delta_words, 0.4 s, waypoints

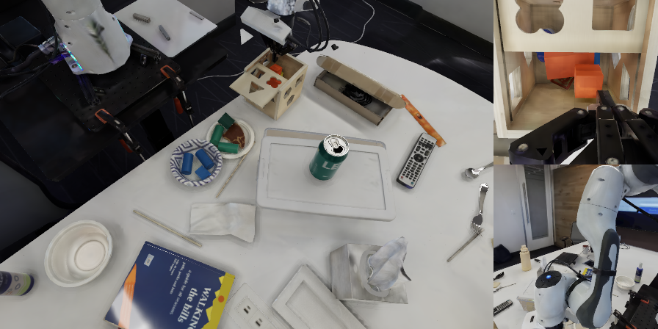R 95 596 676, -1 100 0, -77 -1 64, 0. Camera 728, 1 89 45, 100 -1 0

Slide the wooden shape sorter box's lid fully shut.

R left 12 up 23 near 10 tipnear 1 tipleft 1 open 1
